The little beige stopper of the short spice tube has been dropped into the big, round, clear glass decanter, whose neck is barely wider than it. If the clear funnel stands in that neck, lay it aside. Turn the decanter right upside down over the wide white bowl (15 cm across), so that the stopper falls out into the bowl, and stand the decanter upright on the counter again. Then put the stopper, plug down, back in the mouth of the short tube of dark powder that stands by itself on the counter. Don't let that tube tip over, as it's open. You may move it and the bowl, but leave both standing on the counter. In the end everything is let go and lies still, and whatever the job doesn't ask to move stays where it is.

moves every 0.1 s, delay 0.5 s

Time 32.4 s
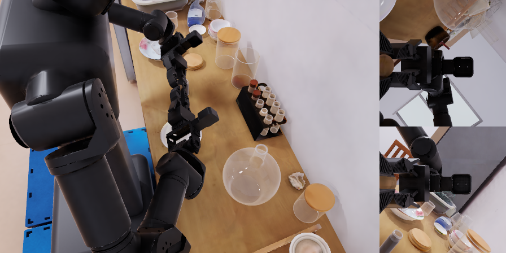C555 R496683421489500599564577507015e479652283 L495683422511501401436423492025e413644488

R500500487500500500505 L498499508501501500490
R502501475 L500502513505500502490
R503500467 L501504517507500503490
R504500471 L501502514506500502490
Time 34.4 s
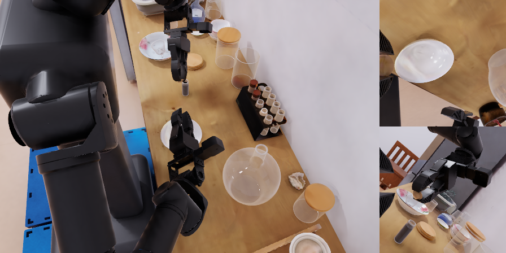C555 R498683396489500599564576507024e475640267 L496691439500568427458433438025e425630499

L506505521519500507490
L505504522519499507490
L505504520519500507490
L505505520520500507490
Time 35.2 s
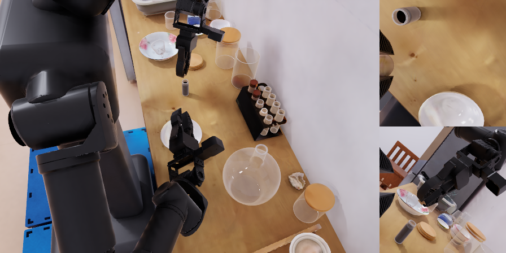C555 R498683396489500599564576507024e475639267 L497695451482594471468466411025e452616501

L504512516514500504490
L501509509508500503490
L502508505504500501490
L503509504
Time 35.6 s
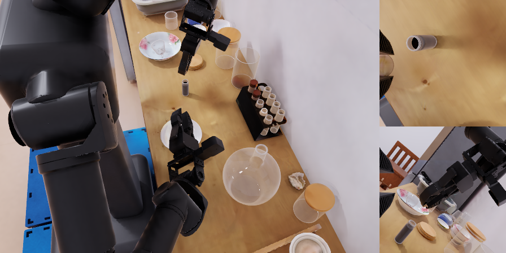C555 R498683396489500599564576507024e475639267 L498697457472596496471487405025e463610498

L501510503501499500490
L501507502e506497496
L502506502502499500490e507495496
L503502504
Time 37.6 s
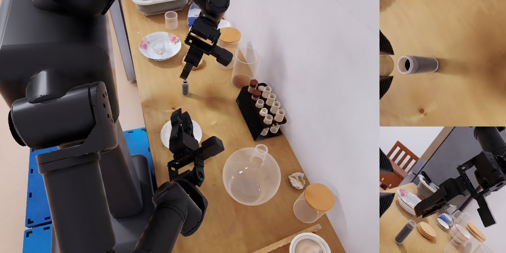C555 R498683396489500599564576507024e475639267 L499706462467594510471500404025e473608492

L500503500
L501505500
L501506500
L501506499
L500504499
L499504499e505496497
L499505500e505496497
L500505501
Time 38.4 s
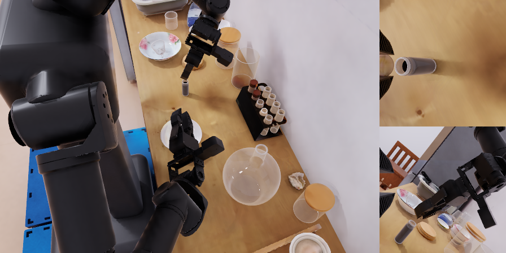C555 R498683396489500599564576507024e475639267 L500708462468594510472501404025e474608492

L500505500
L499505500
L499505500
L501504499
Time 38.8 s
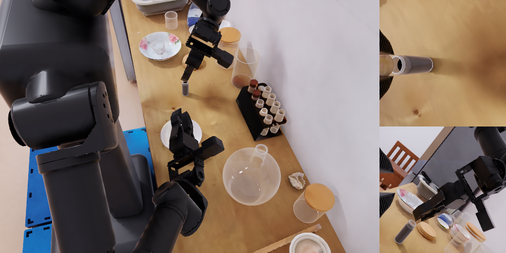C555 R498683396489500599564576507024e475639267 L500710462467594510472500404025e474608491

L502503498e507496495
L503502498e508494495
L504501500
L502502500498501494490
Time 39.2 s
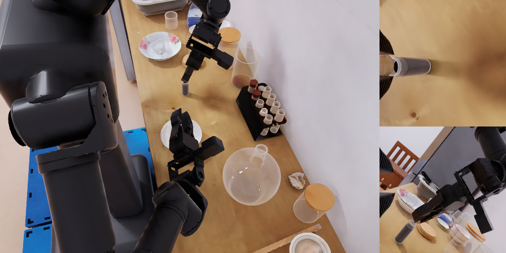C555 R498683396489500599564576507024e475639267 L500712462467594510471501404025e476608490

L500503501496501487490
L494502499494500486490
L492502497494500487490
L493503498495500488490
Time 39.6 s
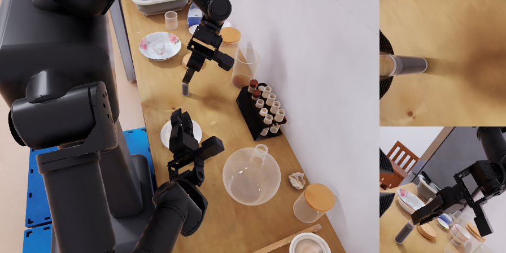C555 R498683396489500599564576507024e475639267 L501713461467594510471500404025e475607491

L492503498496500489490
L500500500500500500490
L500500500500500500490
L502501501
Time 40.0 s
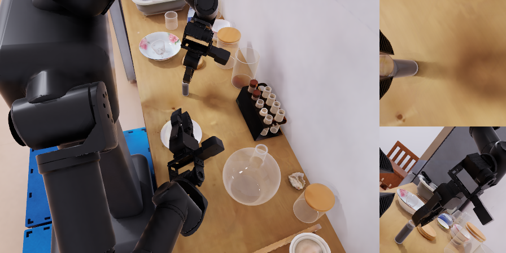C555 R498683396489500599564576507024e475639267 L502713462487599505471501404025e465607498

L496501501
L498501498
L498501499
L498501499
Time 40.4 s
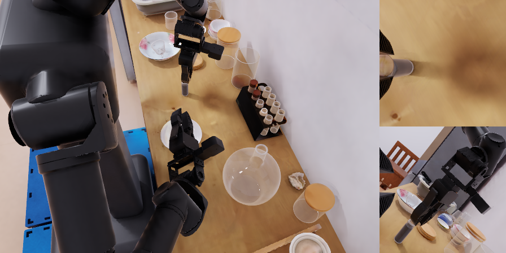C555 R498683396489500599564576507024e475639267 L503713462496600503471501404025e457607502

L498499499
L498496499
L497494500
L498492501
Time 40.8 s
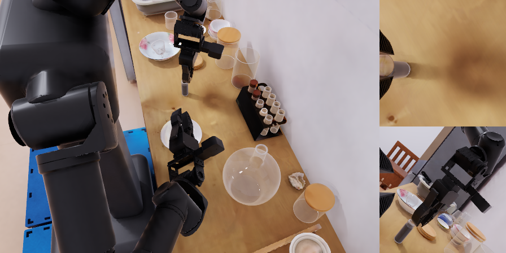C555 R498683396489500599564576507024e475639267 L503713462497600502472501404025e456606502

L497493500
L496495499
L495497499
L497498500
L496498500
L495498499
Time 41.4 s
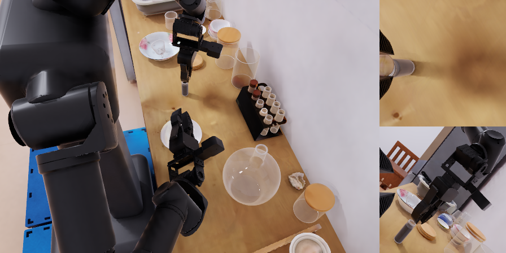C555 R498683396489500599564576507024e475639267 L501711462496600502471501404025e455606503

L497499499
hold
hold
hold
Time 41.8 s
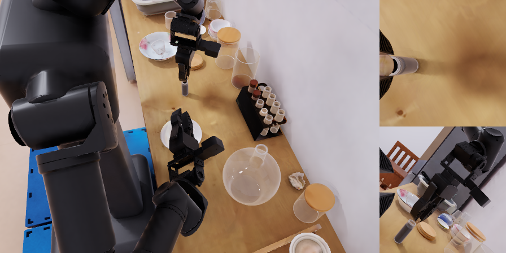C555 R498683396489500599564576507024e475639267 L499710462496600502471501404025e454606503

L501502502
L502503502
L502505502
L501506500
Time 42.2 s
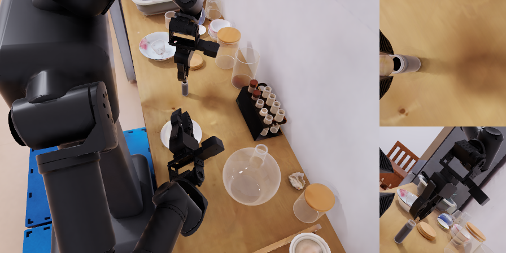C555 R498683396489500599564576507024e475639267 L499710461496600502471501404025e453606503

L500505500
L500503500
hold
hold
hold
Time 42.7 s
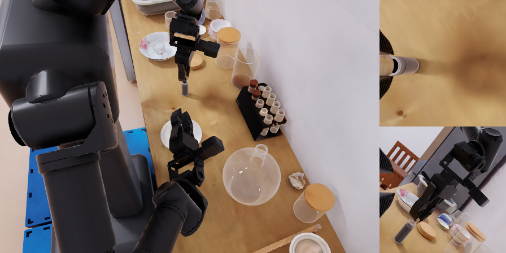C555 R498683396489500599564576507024e475639267 L499712462497600502472501404025e454606503

L500502500
L500503500
L500504500
L500504500
L500504500
L499505500
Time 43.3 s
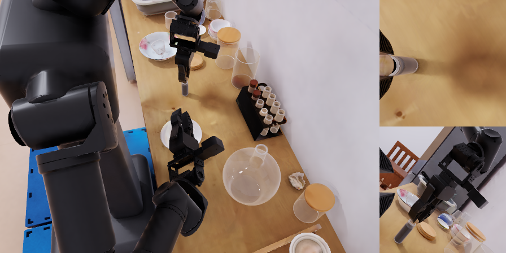C555 R498683396489500599564576507024e475639267 L499712462497600502472501404025e454606503

L500503500
hold
hold
hold
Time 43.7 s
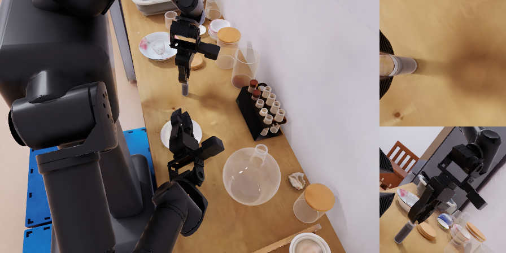C555 R498683396489500599564576507024e475639267 L499714462496600502471501404025e454607503

L500500500500500500520
L500499500500500500520
L500499500500500500516
L500499500500500500507
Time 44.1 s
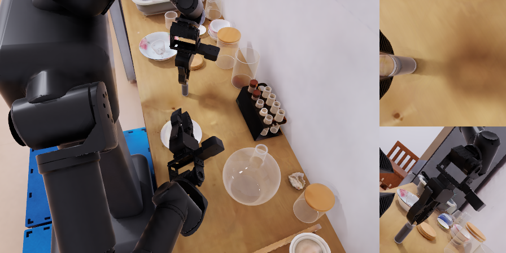C555 R498683396489500599564576507024e475639267 L499715462496600502471501404025e455607503

L500491500
L500484500
L502468500
L502457500
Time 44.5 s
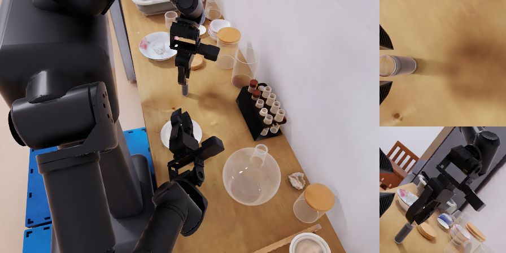C555 R498683396489500599564576507024e475639267 L499715462496600502471501404042e454607503

L505462501
L504474501
L502487500
L502495500
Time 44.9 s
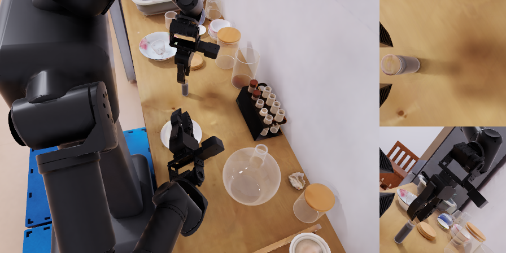C555 R498683396489500599564576507024e475639267 L498709461495600502472501404043e453605504

hold
hold
hold
hold
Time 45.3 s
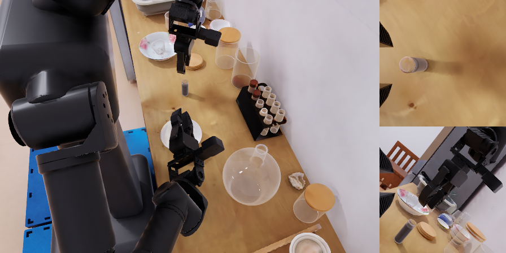C555 R498683396489500599564576507024e475639267 L499697462496600502472501404043e451601505

hold
hold
hold
hold
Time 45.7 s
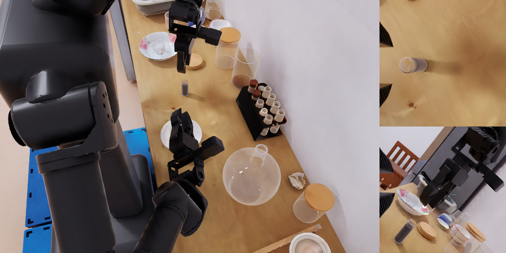C555 R498683396489500599564576507024e475639267 L499697462496600502472501404043e451601505

hold
hold
hold
hold
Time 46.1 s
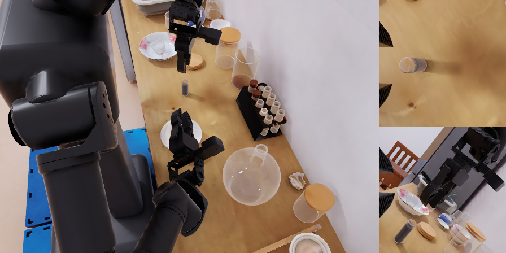C555 R498683396489500599564576507024e475639267 L499697462496600502471501404043e451601505

done
